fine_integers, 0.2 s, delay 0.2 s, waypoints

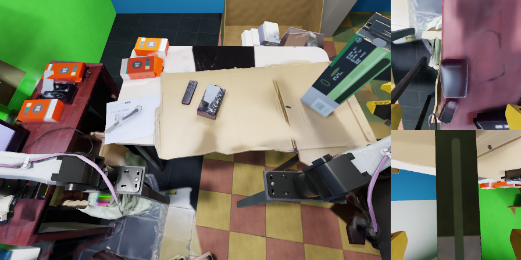R 304 -581 199, 61 62 -50, -71 71 1, 93. L -28 655 21, 1 -1 -100, -1 100 -1, 92. Camera -86 0 737, 42 5 -91, 4 -100 -4
30406,-58087,19890,-8057,19699,4853,9271,-2829,65492,2080,-154,31359,-193,9187

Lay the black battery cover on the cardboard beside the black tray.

30471,-58069,19941,-8152,19775,4764,9300,-2829,65492,1080,-235,31406,-278,8218
